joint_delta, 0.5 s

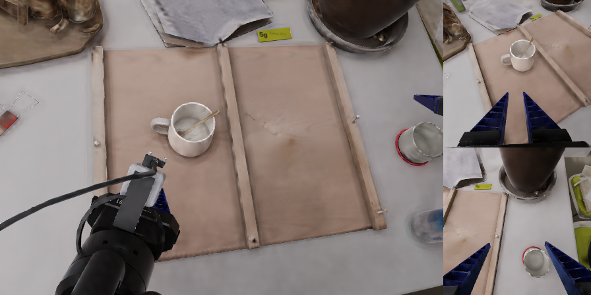R joints -2 -52 -9 -120 -51 72 -78, 405 -362 184, 61 10 -79, 14 -99 -2, 103. L joints 29 31 -11 -142 21 49 94, 289 181 130, 69 -31 -65, -44 -90 -4, 30. Camera 163 186 700, 30 -21 -93, -14 -97 18

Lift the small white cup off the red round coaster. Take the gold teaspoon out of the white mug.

R462487540586497561525500 L302577483546622617519501
